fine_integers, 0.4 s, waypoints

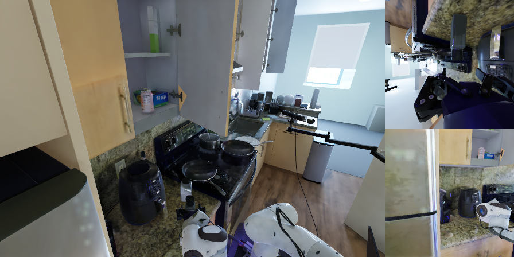R 395 19 206, 51 -82 -28, 85 53 -2, 88. Camera 24 671 986, 44 -80 -40, -88 -48 0
39505,1932,20598,9094,16826,-7170,8780

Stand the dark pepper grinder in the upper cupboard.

44533,-6432,14492,9243,16918,-6834,8765
